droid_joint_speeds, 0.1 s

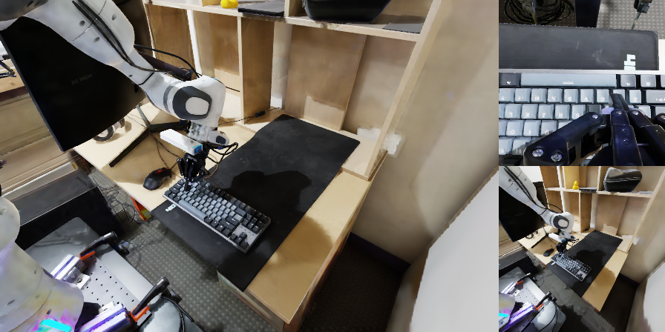R joints 30 31 -29 -119 17 115 -9, 438 18 70, -50 1 -86, 4 100 -1, 0. Camera 104 -475 643, 61 44 -65, 58 -81 -1

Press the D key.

[0.02, 0.00, -0.02, -0.01, 0.01, 0.00, -0.01, 1.00]
